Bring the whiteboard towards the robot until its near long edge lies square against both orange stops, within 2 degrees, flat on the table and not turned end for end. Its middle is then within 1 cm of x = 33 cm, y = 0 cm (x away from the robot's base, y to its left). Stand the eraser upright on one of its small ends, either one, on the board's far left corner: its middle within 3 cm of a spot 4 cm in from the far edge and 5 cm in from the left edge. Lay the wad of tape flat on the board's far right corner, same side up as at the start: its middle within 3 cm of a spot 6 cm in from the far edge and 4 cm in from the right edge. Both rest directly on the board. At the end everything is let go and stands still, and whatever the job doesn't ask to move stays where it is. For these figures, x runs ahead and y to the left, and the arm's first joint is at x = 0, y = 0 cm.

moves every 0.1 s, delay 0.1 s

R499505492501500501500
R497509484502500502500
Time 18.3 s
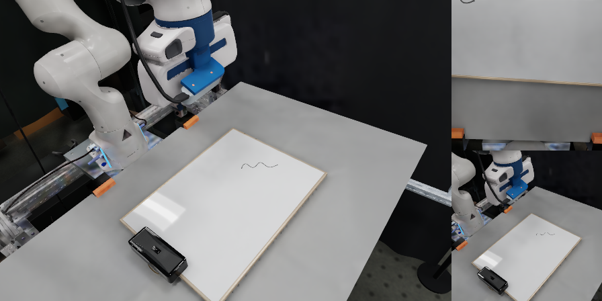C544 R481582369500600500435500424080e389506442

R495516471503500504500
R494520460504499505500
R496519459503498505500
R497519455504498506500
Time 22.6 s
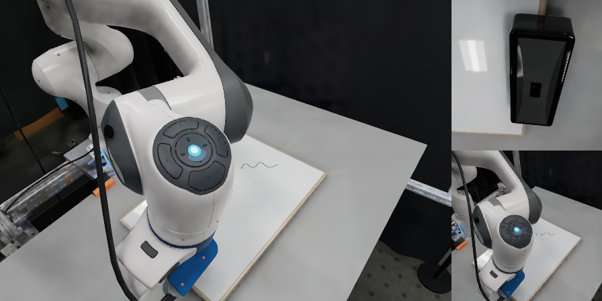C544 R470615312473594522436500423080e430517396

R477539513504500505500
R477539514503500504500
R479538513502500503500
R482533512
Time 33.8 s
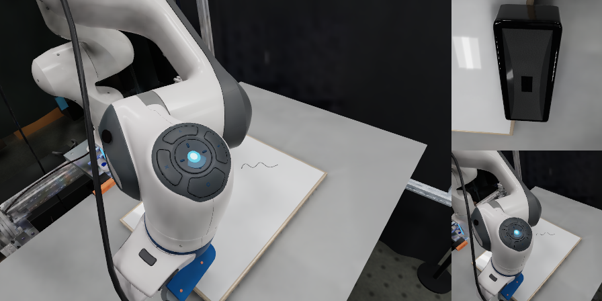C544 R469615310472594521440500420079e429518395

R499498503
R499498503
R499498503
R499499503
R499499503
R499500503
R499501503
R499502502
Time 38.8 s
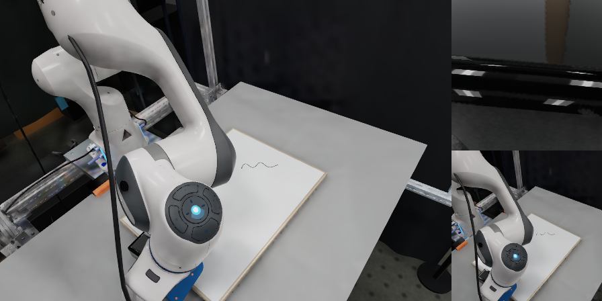C544 R459640318465590524444500417079e432521391

hold
hold
R500500501500500500491
R500500501500500500491
R500500500500500500482
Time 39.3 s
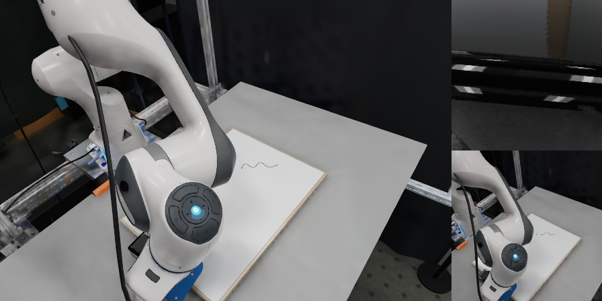C544 R459640318465590524444500417074e432521391

R500500500500500500482
R500500500500500500482
R500500500500500500482
R501500501500500500482
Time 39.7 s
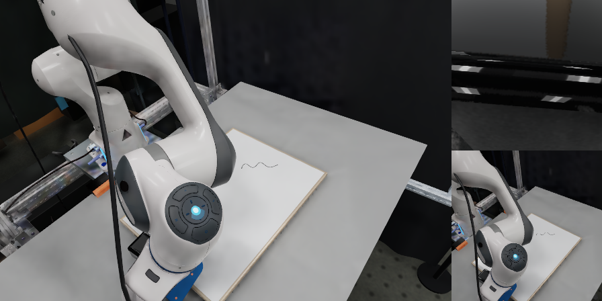C544 R459640318465590524444500417050e432521391

R501500501500500500482
R501500501500500500491
R501500500500500500491
R501488500500499497491
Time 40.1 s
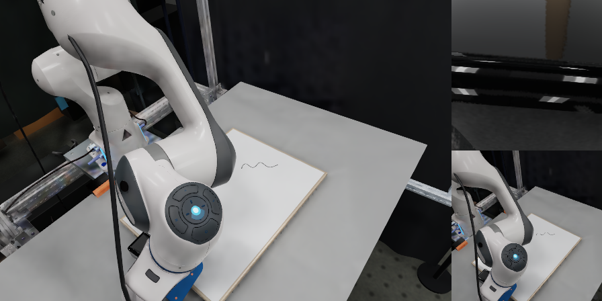C544 R459640318465590524444500417049e432521391

R501477500501497495490
R501462501501493489490
R501449502502490482490
R506444509503489477490
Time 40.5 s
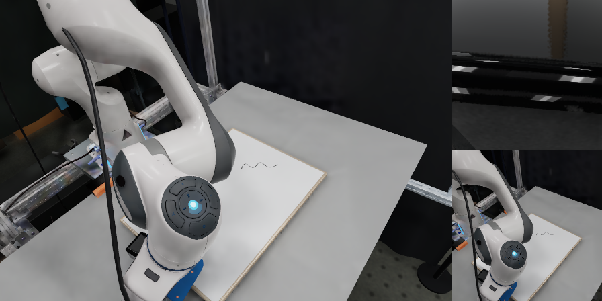C544 R459636317467592523449503414049e430520393

R510444517503488475490
R520455528503488475490
R528466536503487476490
R523481532502491482490
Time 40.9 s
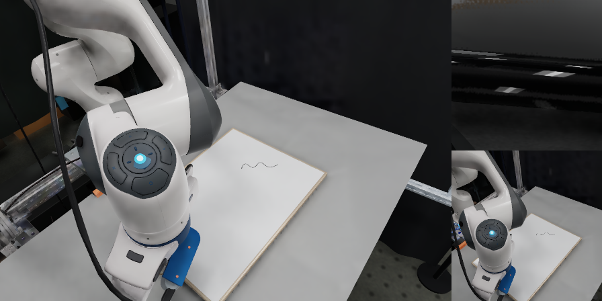C544 R464620318485596523463516408049e423514399

R525489532502491482490
R528494531502490480490
R522497525501493484490
R524496527501492483490
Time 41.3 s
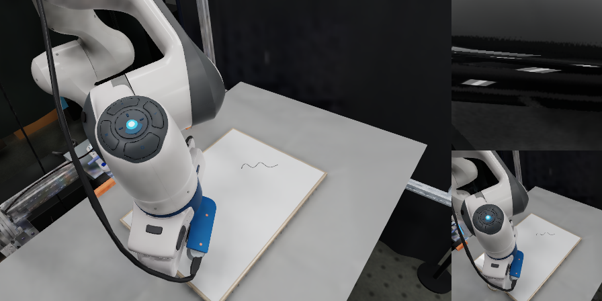C544 R473616325499597526478525406049e421511404

R528494529501491481490
R522494525500493484490
R524493527500492483490
R528492530501491481490
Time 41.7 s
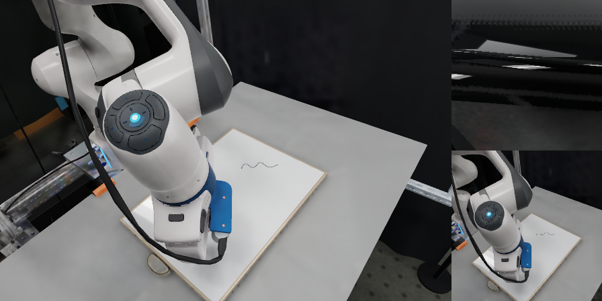C544 R482616331511595529492530405049e420510406

R522493526500494484490
R524493527500493483490
R528493530500492481490
R522494526500494484490
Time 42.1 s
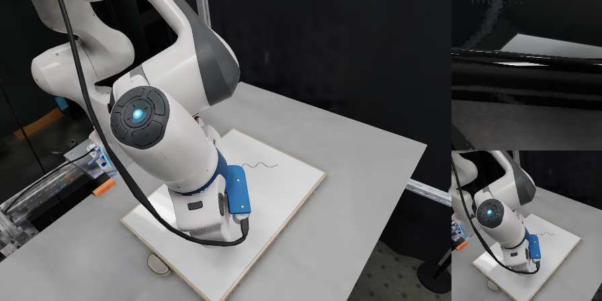C544 R491615337524591533507532406049e420510408

R524494527500493484490
R528493529501492482490
R522494525500494485490
R524494527500493484490
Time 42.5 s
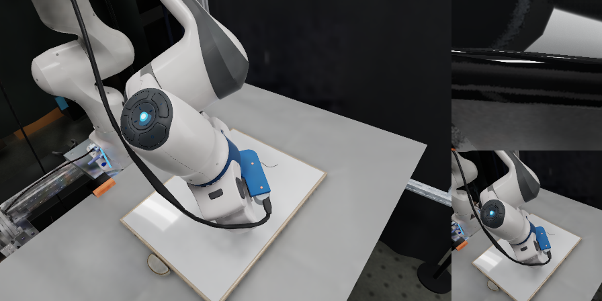C544 R500613344535585538522532408049e421510409

R527494528501492483490
R521495524501494486490
R524496525501493485490
R528496527502491483490
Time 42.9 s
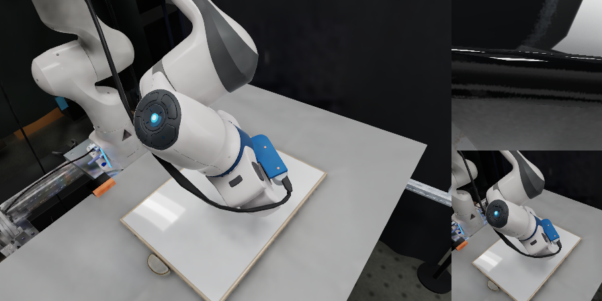C544 R508611351544579543536528411049e422510409

R523498523502493486490
R526500524503492485490
R531500525503492483490
R526500519503494486490
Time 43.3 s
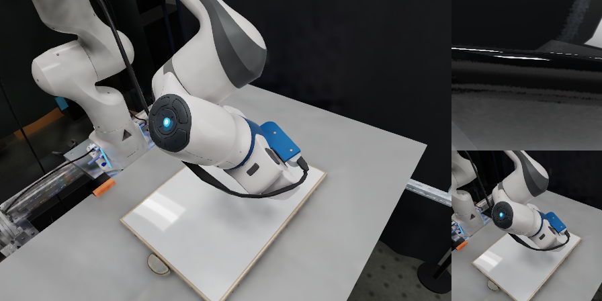C544 R516610358551571549549523416049e423510409

R530501520503493485490
R535500521503491483490
R529501516503493486490
R531506516503493486490
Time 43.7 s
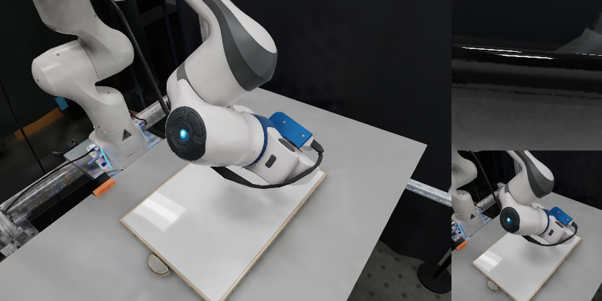C544 R524609365556561556561515422049e426511408

R530509515503493486490
R529509514503493486490
R522515509503494487490
R515518504503495489490
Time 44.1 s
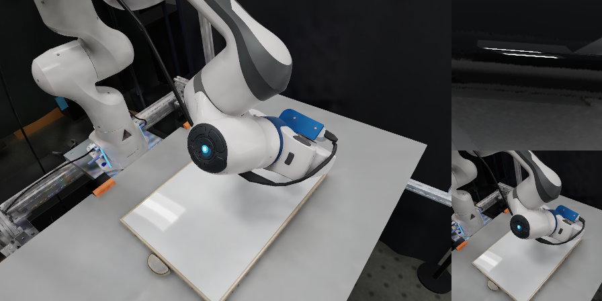C544 R531611370558552563570507429049e430514404

R510519501503497491490
R507515499503499493490
R505511497503500495490
R504509496502500495490
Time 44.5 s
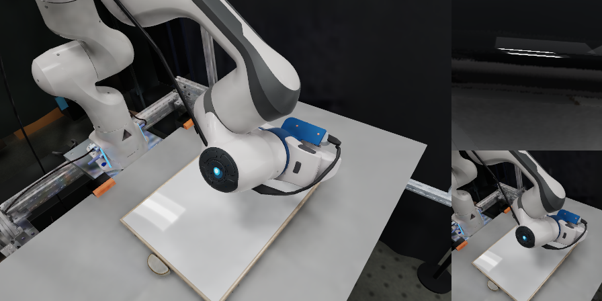C544 R533616372558546567575502433049e434517400

R503508496502500496490
R503506496502501496490
R503506496502502498490
R502506496502503498490
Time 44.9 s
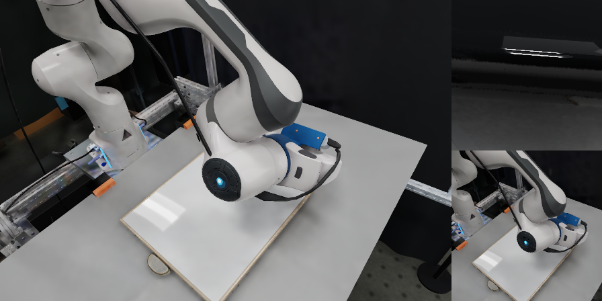C544 R533618372558544568576500435049e435519398

R502506497502503499490
R502506497502503499490
R502504497502503499490
R502503497502503499490
